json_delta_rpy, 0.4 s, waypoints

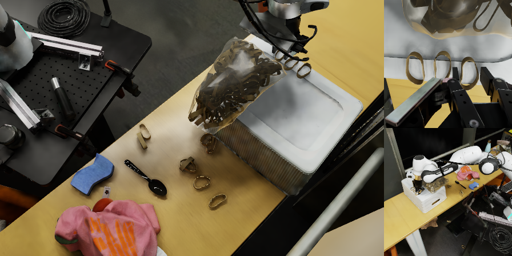R 750 328 180, 14 10 -98, -97 22 -11, 34. Camera 821 -320 900, -21 40 -89, 87 49 1

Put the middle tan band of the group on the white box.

{"arm": {"position": {"x": -44.1, "y": -12.1, "z": 104.1}, "rotation": {"roll": 0.7, "pitch": 1.3, "yaw": -12.3}, "grip": 0.38}}
